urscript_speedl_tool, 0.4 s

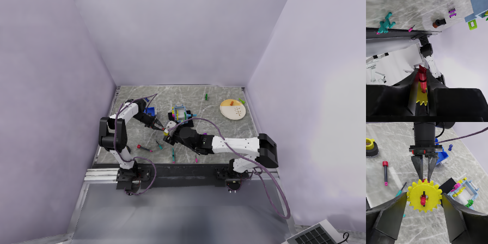R -68 706 379, -76 28 58, 49 -33 81, 65. L -113 779 434, 75 64 -17, 48 -34 81, 13. Camera 937, 1 85 53, 100 -2 0

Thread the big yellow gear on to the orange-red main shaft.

speedl(in_tool([-0.014, -0.001, 0.023, 0.00, 0.00, 0.00]), a=5) # right
rq_move(184) # right
speedl(in_tool([0.001, -0.001, 0.000, 0.00, 0.00, 0.00]), a=5) # left
rq_move(255) # left
